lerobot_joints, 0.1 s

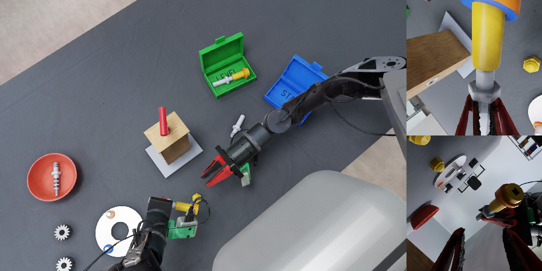R joints 1 134 -59 37 -11 147, 303 -18 133, 1 98 -21, -69 16 70, 31. L joints -18 136 -30 56 81 36, 325 111 148, 42 -38 -82, -48 67 -56, 14. Camera 222 61 919, 21 -17 -96, -63 -77 0
{"right_j1.pos": 1.4, "right_j2.pos": 134.2, "right_j3.pos": -59.3, "right_j4.pos": 36.5, "right_j5.pos": -10.9, "right_j6.pos": 147.4, "right_grip.pos": 31, "left_j1.pos": -17.7, "left_j2.pos": 136.3, "left_j3.pos": -29.5, "left_j4.pos": 55.6, "left_j5.pos": 81.3, "left_j6.pos": 35.8, "left_grip.pos": 14}

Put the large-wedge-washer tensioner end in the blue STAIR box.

{"right_j1.pos": 6.3, "right_j2.pos": 137.2, "right_j3.pos": -67.0, "right_j4.pos": 55.8, "right_j5.pos": -28.0, "right_j6.pos": 147.5, "right_grip.pos": 30, "left_j1.pos": -13.8, "left_j2.pos": 140.5, "left_j3.pos": -26.8, "left_j4.pos": 58.1, "left_j5.pos": 79.8, "left_j6.pos": 41.8, "left_grip.pos": 0}
